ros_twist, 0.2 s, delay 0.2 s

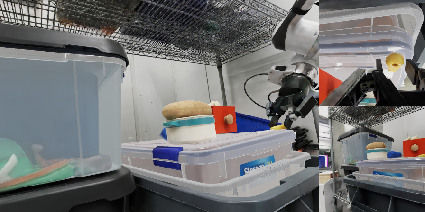R 589 -228 275, 6 69 -73, -100 8 0, 41. Camera 267 334 291, 87 -47 13, -46 -88 -9

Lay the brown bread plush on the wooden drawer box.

twist: {linear: {x: 0.025, y: 0.122, z: 0.063}, angular: {x: -0.01, y: 0.00, z: 0.04}}
gripper: {position: 0.043}
